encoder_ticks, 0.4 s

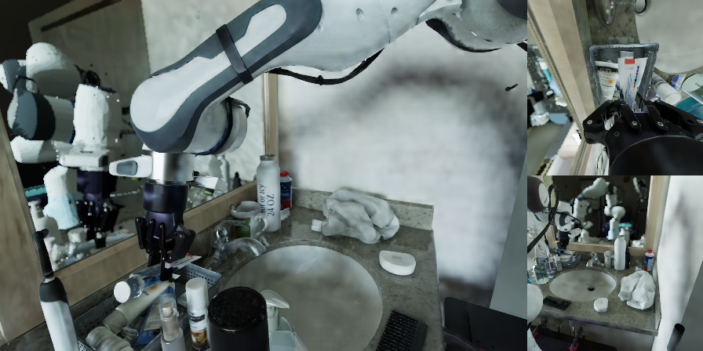R joints 15 28 0 -95 15 126 -87, 661 222 115, 2 22 -97, -100 -3 -3, 31. Camera 274 455 397, 53 -81 -26, -84 -54 -3
2219,2369,2049,971,2220,3485,1064,31

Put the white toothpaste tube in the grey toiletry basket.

2219,2379,2050,962,2223,3505,1058,0
